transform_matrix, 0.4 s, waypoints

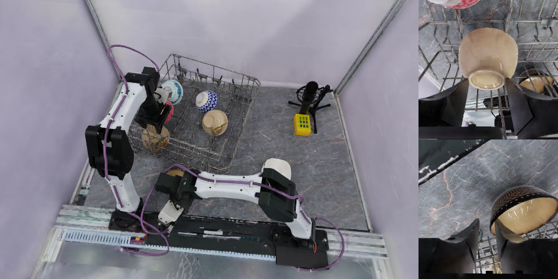R 119 129 54, 10 20 -98, 41 88 22, 26. L 334 287 154, 11 -3 -99, -29 -96 0, 60. Camera -161 27 940, 51 4 -86, 9 -100 1
right matrix: -0.905 0.413 0.096 0.119 0.424 0.884 0.196 0.129 -0.004 0.218 -0.976 0.054; gripper: 0.026
left matrix: 0.951 -0.290 0.107 0.334 -0.289 -0.957 -0.027 0.287 0.110 -0.005 -0.994 0.154; gripper: 0.060

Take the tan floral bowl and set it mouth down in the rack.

right matrix: -0.902 0.419 0.102 0.122 0.432 0.876 0.216 0.135 0.001 0.239 -0.971 0.055
left matrix: 0.951 -0.281 0.128 0.336 -0.284 -0.959 0.001 0.291 0.123 -0.037 -0.992 0.156; gripper: 0.019
